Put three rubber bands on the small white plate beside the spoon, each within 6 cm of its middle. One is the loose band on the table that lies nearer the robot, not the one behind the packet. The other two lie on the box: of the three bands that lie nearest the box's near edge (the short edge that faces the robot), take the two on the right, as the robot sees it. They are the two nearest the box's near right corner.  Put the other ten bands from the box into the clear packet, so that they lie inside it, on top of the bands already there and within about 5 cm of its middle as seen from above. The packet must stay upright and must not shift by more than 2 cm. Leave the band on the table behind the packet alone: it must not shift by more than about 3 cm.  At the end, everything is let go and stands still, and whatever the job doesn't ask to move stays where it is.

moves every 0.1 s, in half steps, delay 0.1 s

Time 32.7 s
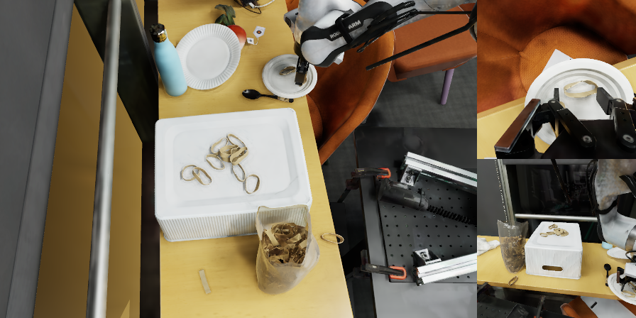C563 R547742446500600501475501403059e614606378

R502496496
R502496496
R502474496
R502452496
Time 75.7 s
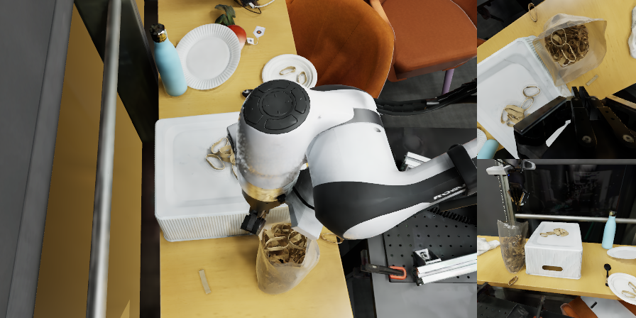C563 R510672310499600499460499408007e625574324

R485506497
R489504499
R494502499
hold
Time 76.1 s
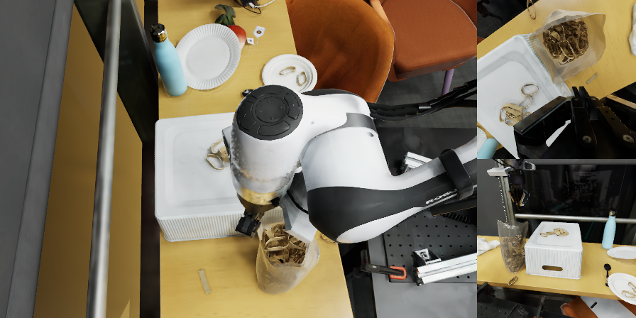C563 R507673310499600500459499409007e623575324

R504498502
R507496502
R507496502
R506498501
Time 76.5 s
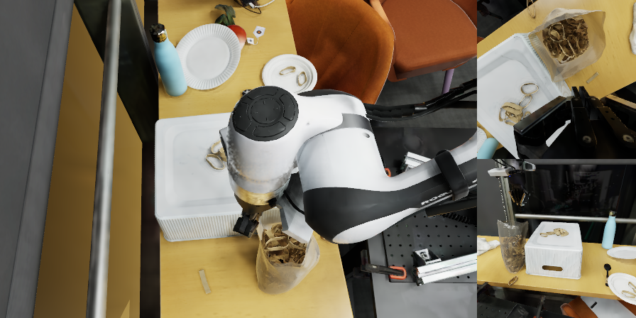C563 R507674310499600500459500409007e622575324

R506498501
R504498499
R504498499
R504498499
hold
R502502509500504500500e502498503
R501514530500520500500e497502510
R498532560500540500500e492504519
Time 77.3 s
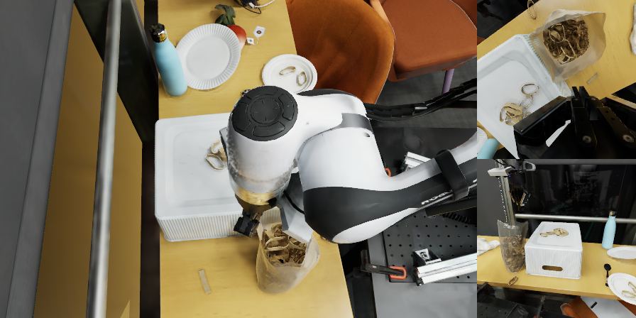C563 R507673310500600500458500409007e622575324

R496552589500560500500e487508528
R496570612500574500500e480512536
R493580617500580503500e478514540
R495580611498580504500e479514542
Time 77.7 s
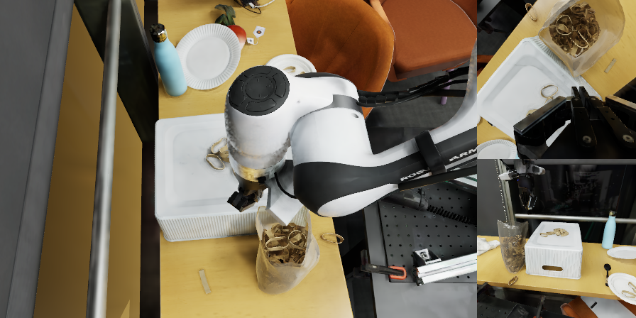C563 R507678324502600501433502426007e621576327

R498570588498570504500e484512538
R497552558498550507500e489508529
R495532527498530507500e496504518
R495516504498514507500
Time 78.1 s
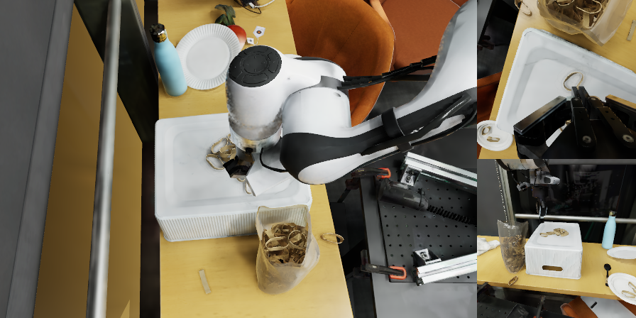C563 R508687338502600501413503452007e618578332

R495510494499506506500
R494508492499504506500
R496508495
R496508498
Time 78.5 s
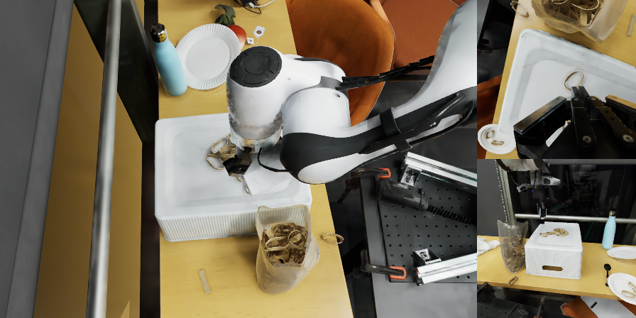C563 R507688338502600501411502455007e618578332

R497508500
R501506502
hold
hold
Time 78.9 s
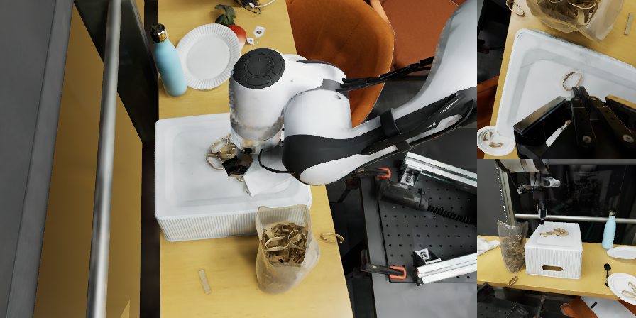C563 R507689338500600500410500456007e618578333

hold
R502496499
R502496499
R500496500
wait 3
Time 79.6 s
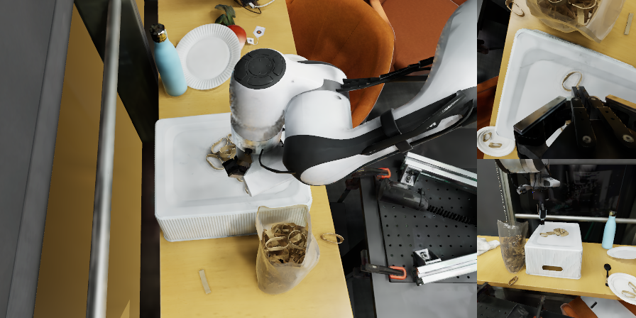C563 R507689338500600500410500456007e618578333

hold
hold
hold
R501520502499500498540
R501540502499500498540
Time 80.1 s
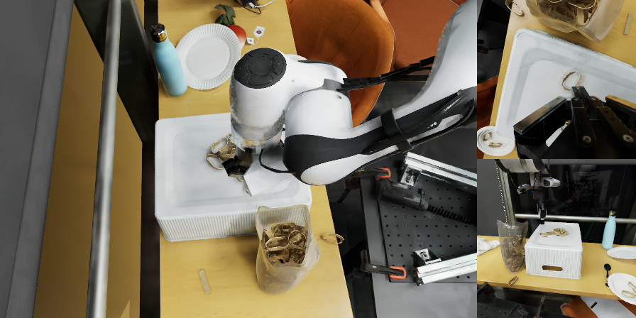C563 R507689338500600500410500456009e618578333

R500560503499500498540
R492574503500500500540
R488576504500500500532
R485574507500500500523
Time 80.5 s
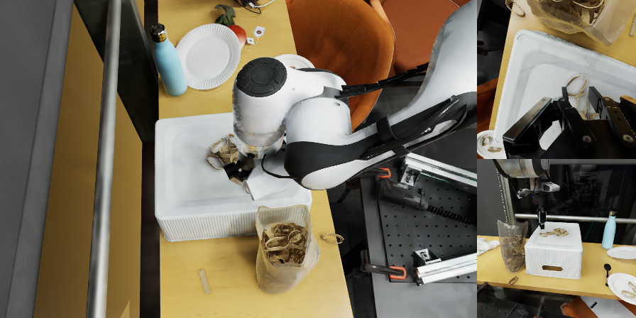C563 R508695338500600500410501456042e617579333

R485564507498500501514
R485554507500500503505
R485542507
R487534505
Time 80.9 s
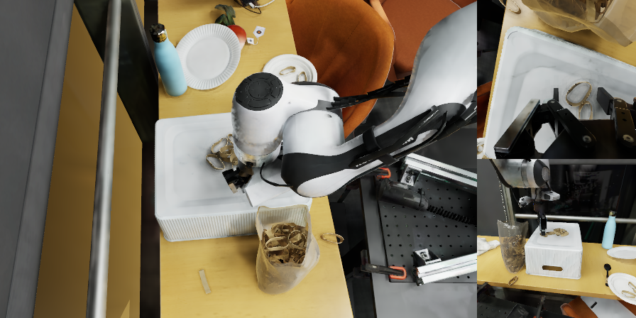C563 R508703338500600500410500456061e613582334

R489524506
R489518506
R492512506
R494510505
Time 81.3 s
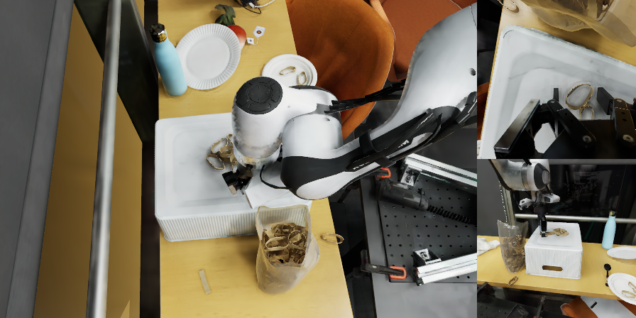C563 R507705338500600500410500456061e612583334

R494510505500500500460
R494510505500500500460
R494510505500500500460
R494510505500500500460
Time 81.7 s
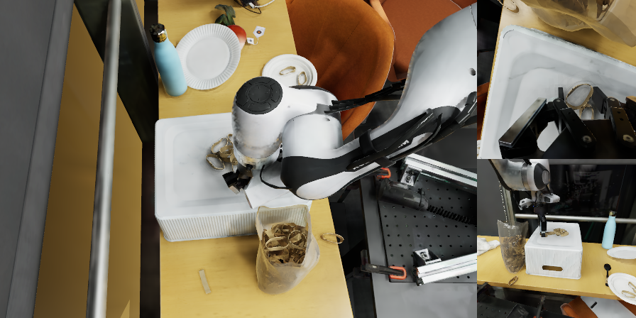C563 R507705338500600500410500456044e612583334

R494510505500500500461
R494510505500500500461
R494510505500500500461
R494508505
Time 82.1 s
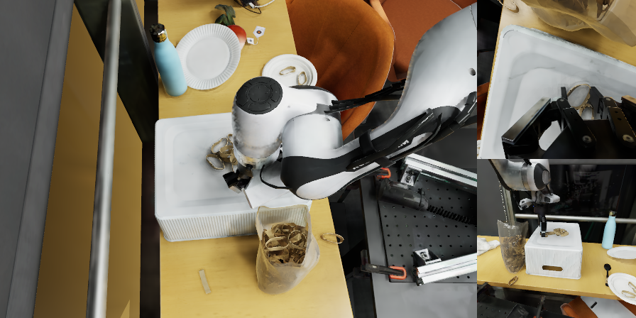C563 R507705338500600500410500456040e612583334

R494508505
R494508505
R494508505
R494492505
R495476504
R496450501
R498426497
R503430490
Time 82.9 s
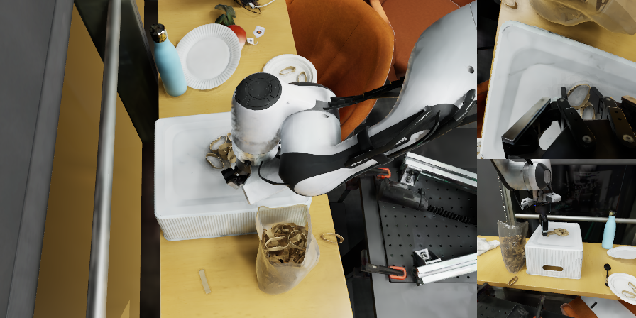C563 R506704340499600500410499457040e612583334

R510440487
R516454485
R519466485
R520470484
